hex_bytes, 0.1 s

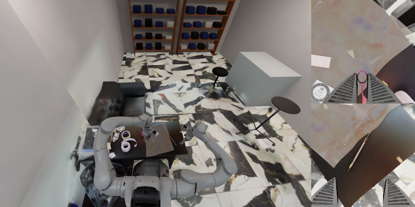R 304 1126 566, -21 97 14, 55 0 84, 97. L -44 1170 596, 1 100 0, -58 0 -81, 21. Camera 1244, 2 73 68, 100 -3 0

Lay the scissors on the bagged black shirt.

80080080080080080030F88A7818067FF7FD76CFFF
